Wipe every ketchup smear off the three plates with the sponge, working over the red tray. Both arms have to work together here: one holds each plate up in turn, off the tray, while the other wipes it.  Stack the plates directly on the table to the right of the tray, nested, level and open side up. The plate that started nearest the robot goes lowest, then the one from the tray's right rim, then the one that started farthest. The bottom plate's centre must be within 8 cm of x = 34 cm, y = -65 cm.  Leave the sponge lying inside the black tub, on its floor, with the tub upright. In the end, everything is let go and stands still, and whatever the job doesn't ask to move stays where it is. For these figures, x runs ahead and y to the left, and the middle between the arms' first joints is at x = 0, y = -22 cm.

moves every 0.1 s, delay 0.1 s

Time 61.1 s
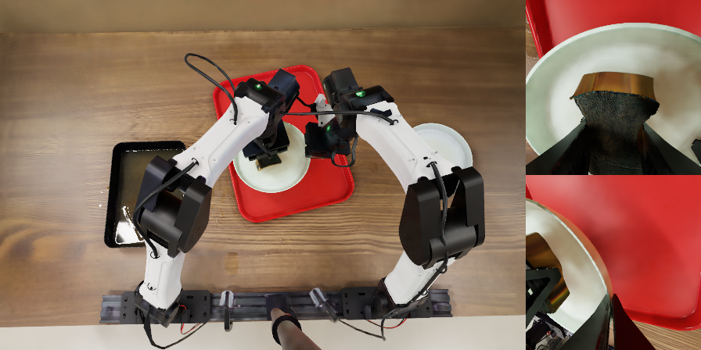C573 R527704325462592496592538503004 L502704326504600499596497529045

R506503501500501496500 L498468502
R506504501500501496500 L499473503
R506503501500501496500 L499482502
R505503500500500496500 L499488502
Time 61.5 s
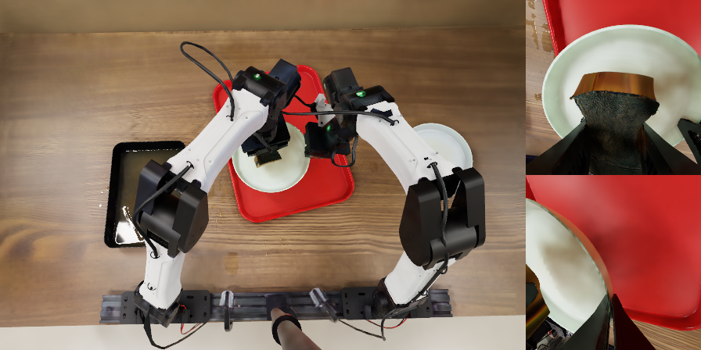C573 R527704325462592497592538503004 L502696326504600498596497529045

R504503500 L498492502
R503502501 L498493501
L498493501
L499493501
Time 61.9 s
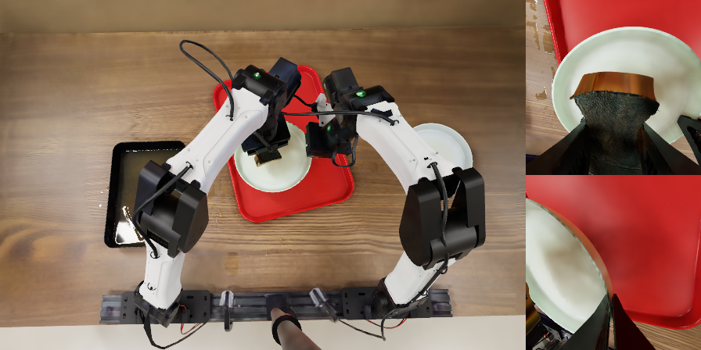C573 R528705326464593497593536503004 L502696326504600498596497529045

L499493501
L498493501
L498493501
L498494501
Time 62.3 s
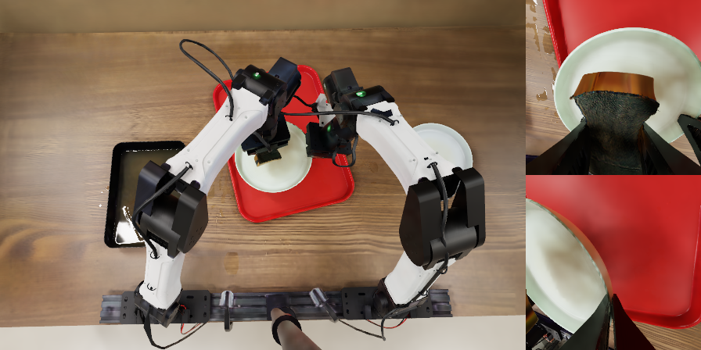C573 R528705325465593497593535503004 L501695326504600499596496528045

L499497501
hold
hold
hold
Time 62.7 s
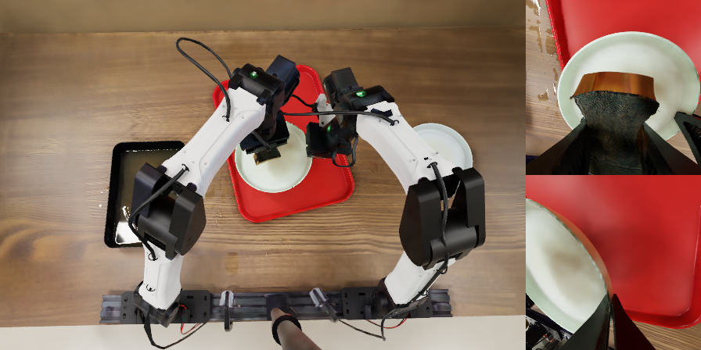C573 R528705325465594497593535503004 L501694327505600500596496528045

R506500500500501501500 L494502499499499501500
R514500500500503501500 L488503498
R528501498500505501500 L476504495499496501500
R537501494500506502500 L466507491498495501500
R538500491500506502500 L466508491499495501500
R537497491501505503500 L465510490498495502500
